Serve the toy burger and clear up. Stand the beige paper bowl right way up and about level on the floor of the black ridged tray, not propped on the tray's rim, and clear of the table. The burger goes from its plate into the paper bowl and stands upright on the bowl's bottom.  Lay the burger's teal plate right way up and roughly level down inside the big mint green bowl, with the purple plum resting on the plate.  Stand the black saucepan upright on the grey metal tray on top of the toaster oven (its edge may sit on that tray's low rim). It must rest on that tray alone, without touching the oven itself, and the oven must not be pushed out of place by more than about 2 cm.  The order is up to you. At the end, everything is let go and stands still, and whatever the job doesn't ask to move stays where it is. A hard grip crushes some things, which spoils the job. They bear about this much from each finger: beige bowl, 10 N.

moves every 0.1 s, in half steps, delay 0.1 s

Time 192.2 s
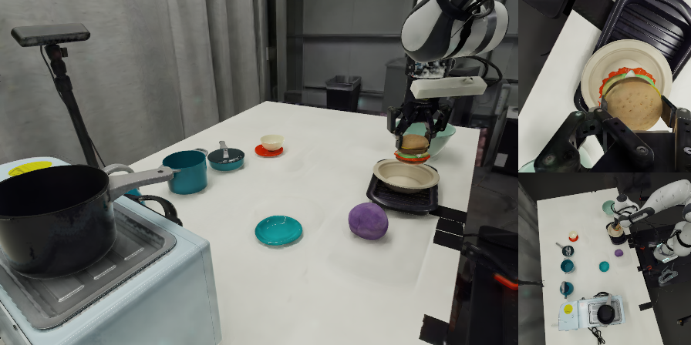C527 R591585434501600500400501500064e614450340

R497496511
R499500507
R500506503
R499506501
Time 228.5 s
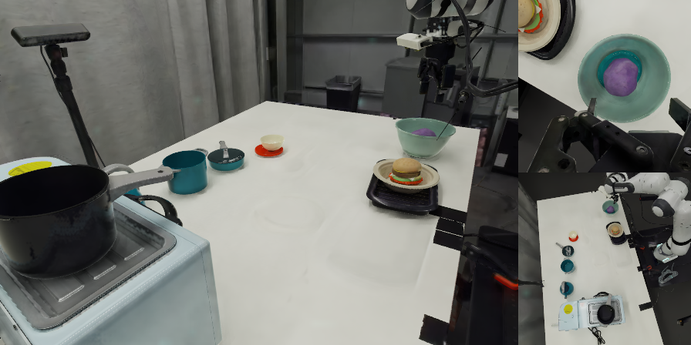C527 R623571484500600499499501600088e613467370

hold
hold
hold
hold
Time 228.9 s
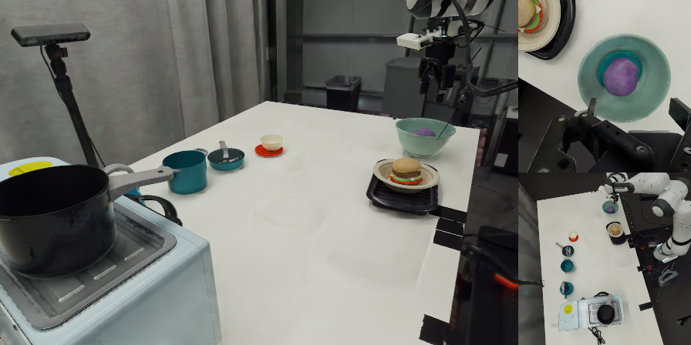C527 R623571484500600499499501600088e613467370

done
